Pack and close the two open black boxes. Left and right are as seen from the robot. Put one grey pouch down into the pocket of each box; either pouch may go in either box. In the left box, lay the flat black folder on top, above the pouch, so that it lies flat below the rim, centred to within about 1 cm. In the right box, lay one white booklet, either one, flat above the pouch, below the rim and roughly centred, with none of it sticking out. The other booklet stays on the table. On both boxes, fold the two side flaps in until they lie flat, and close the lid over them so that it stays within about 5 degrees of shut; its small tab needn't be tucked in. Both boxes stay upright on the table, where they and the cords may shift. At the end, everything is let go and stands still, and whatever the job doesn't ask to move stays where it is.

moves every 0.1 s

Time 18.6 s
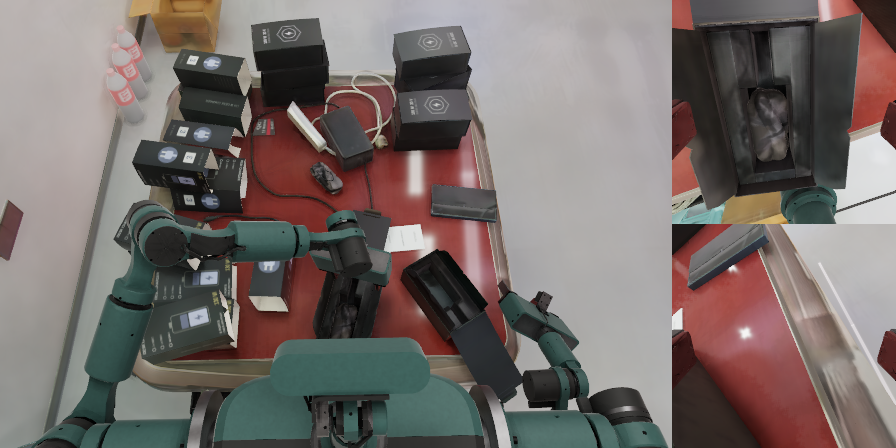C563 R601774347496560580585544471086e593761223 L511756354516599505593486467086e437656328

L528505597517504480500e483536524
L515507610521504481500e480543524
L498510615524504484500e478547522
L479516610526504489500e477550518
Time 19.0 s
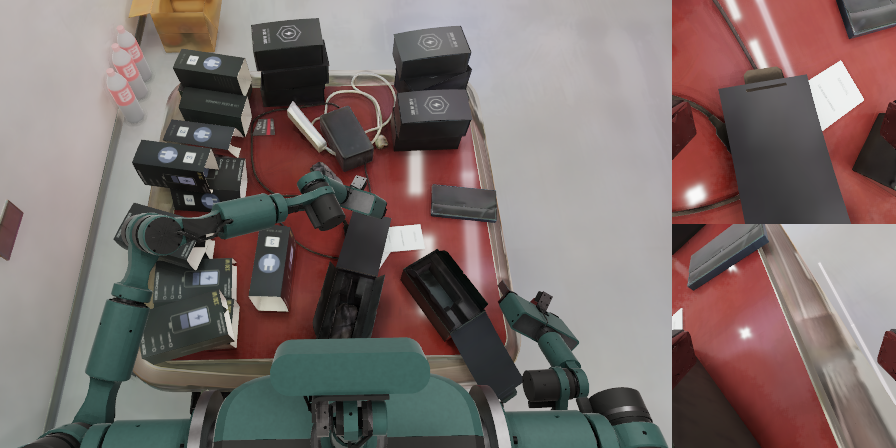C563 R601774347496560580585544471086e593761223 L514759402542584535585477453086e429673336

L464519600526503495500e477550513
L456523581524504500500e480547508
L456524560520504502500e482540505
L463521541515503504500e487531502
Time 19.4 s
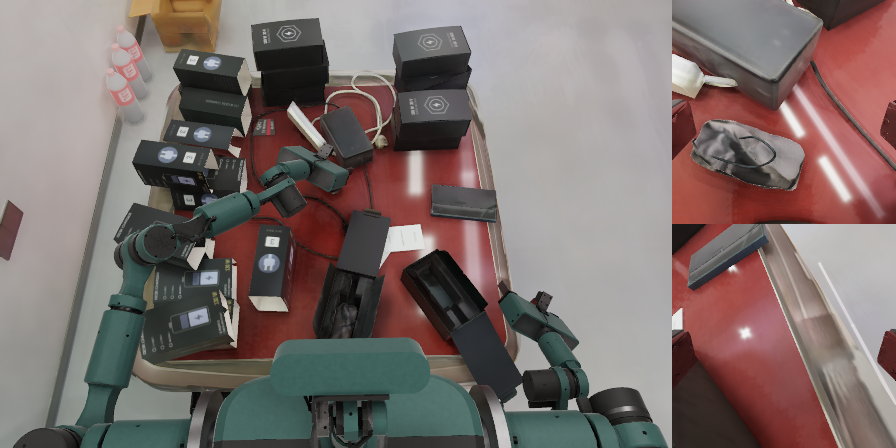C563 R601774347496560580585544471086e593761223 L496767434544568558582496443086e420691340

L477514522508501503500e493518500
L492506507e497507500
hold
hold
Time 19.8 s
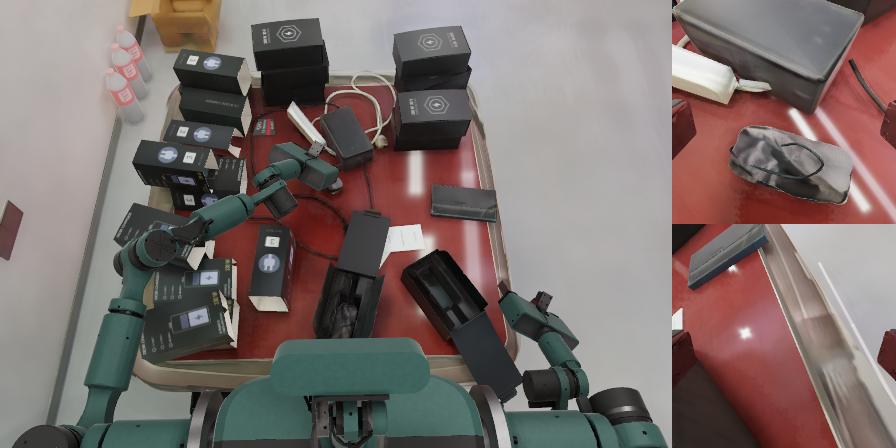C563 R601774347496560580585544471086e593761223 L492770438543566561582500443086e419696340

hold
hold
L500506499500501500460
L501512498500501500460
L501514498500500500470
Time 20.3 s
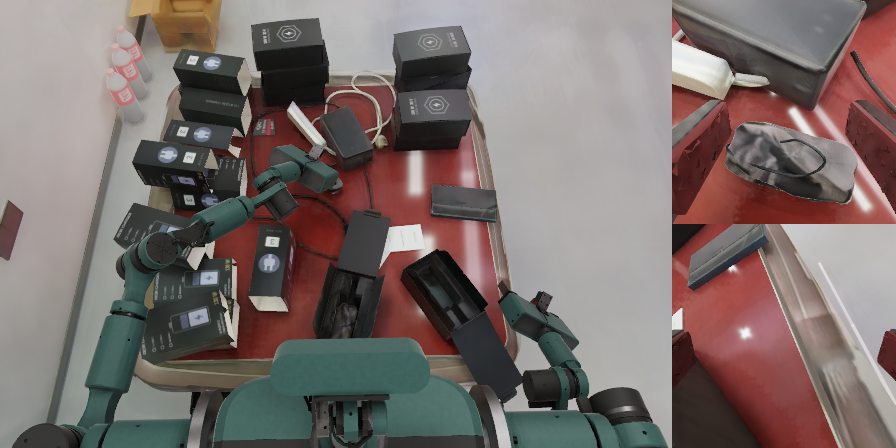C563 R601774347496560580585544471086e593761223 L492773438544566561581500442049e419698340

L501514499500500500487
L501514499500500500494
L502515498
L501513499
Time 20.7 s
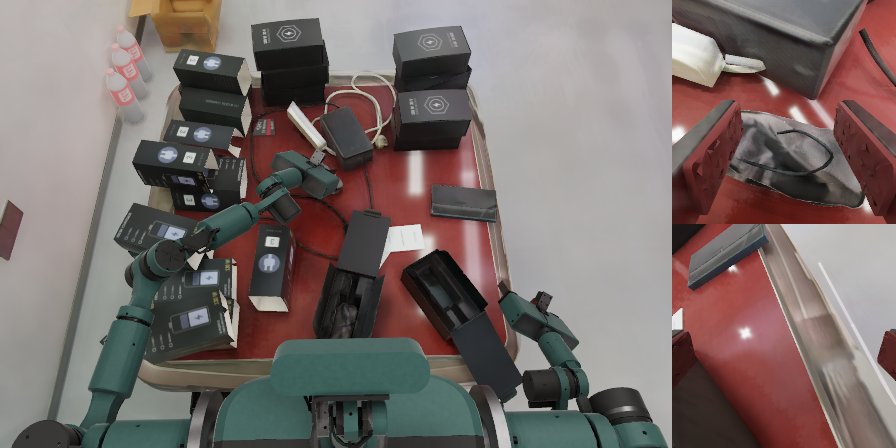C563 R601774347496560580585544471086e593761223 L492779438544566562581501442041e422704338

L501513499
L500514499
L501515498
L501511499
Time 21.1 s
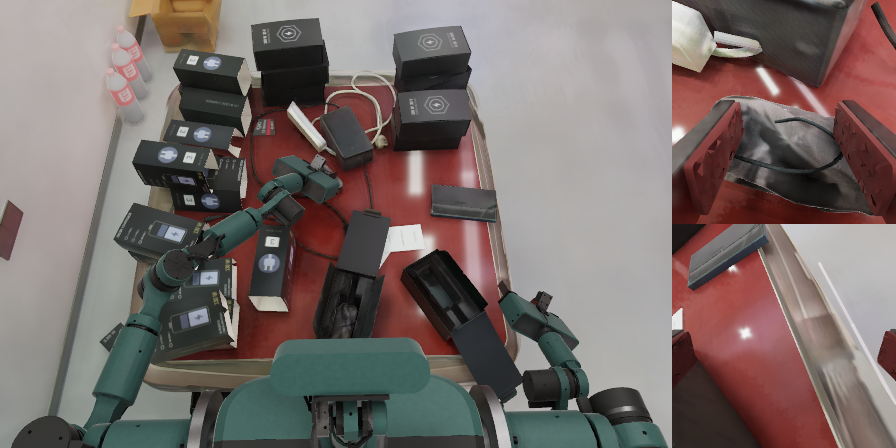C563 R601774347496560580585544471086e593761223 L493784438544565562581501442041e424710336

L501506498
L500502499
L503500495500502500500
L507500490500503500500
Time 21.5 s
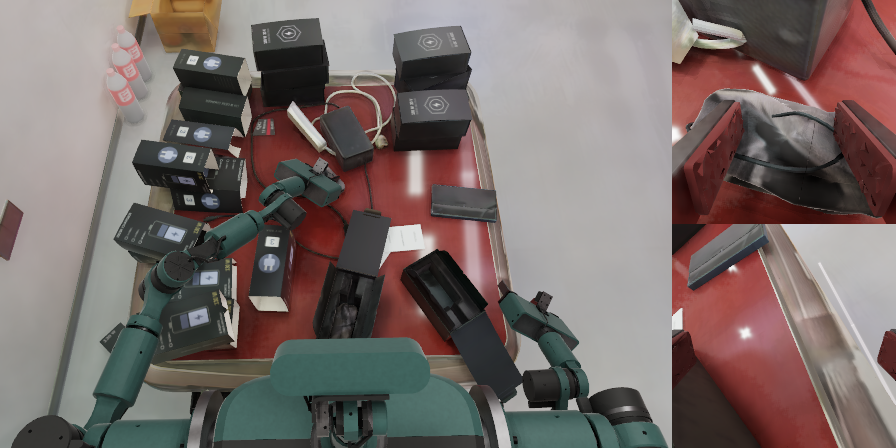C563 R601774347496560580585544471086e593761223 L495785435545566560580500440041e424710336

L507498490500504500500
L506499491500504500500
L506499491500503500500
L507499490500504500500
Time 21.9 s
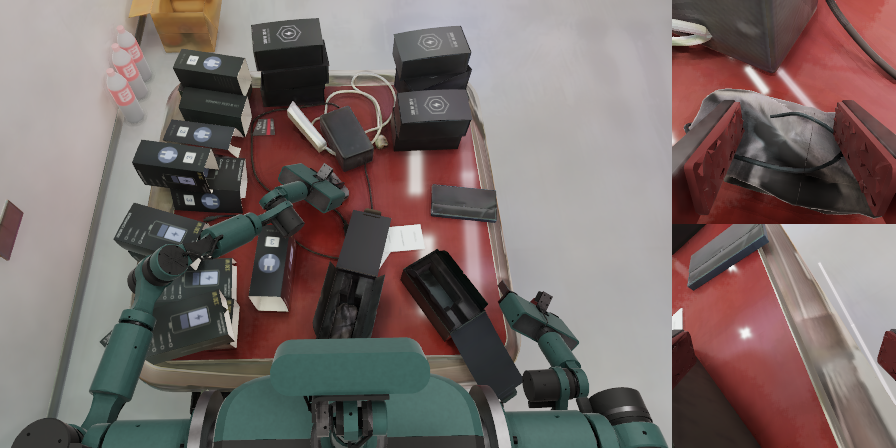C563 R601774347496560580585544471086e593761223 L498785431549566557577499436041e421706338

L507499489501504500500
L507500490500503500500
L507497492501504501500
L508500489500503500500
